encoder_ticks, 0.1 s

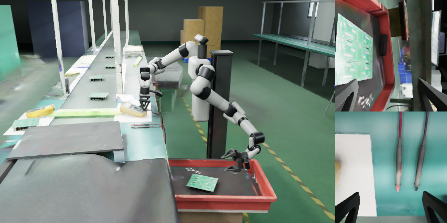R joints -57 17 -61 -107 -33 -18 -95, 366 112 118, 7 0 -100, -3 100 0, 74. L joints 56 7 87 -86 50 69 -85, -64 482 -96, 96 18 -21, 23 -12 97, 72. Camera 367 1867 725, -8 -94 -34, -100 8 0
1404,2243,1356,835,1677,1846,964,74,2690,2131,3038,1073,2620,2836,1085,72

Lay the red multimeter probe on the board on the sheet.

1419,2203,1324,878,1623,1855,1002,45,2690,2131,3038,1073,2620,2836,1085,74
